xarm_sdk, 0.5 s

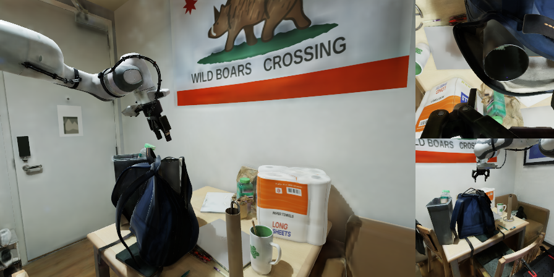R 727 73 477, 33 -7 -94, 21 98 0, 88. Camera 223 -619 574, 74 66 -11, 66 -75 -1
arm.set_servo_cartesian([727.4, 72.6, 477.0, 179.9, 19.8, 167.9])
arm.set_gripper_position(846)

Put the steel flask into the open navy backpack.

arm.set_servo_cartesian([725.5, 70.8, 478.2, 179.9, 19.8, 168.0])
arm.set_gripper_position(850)
